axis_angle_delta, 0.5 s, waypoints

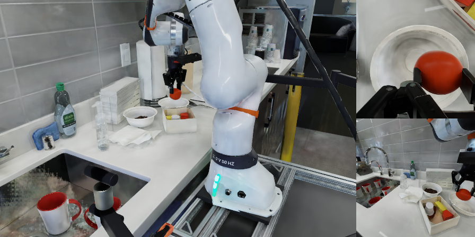R 441 -406 125, 0 0 -100, 17 99 0, 47. Camera -239 672 526, 48 -78 -39, -85 -52 0

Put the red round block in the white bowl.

position: 0.6 -0.4 -2.5; rotation: 0.00 0.01 -1.00 17.5; gripper: 0.7
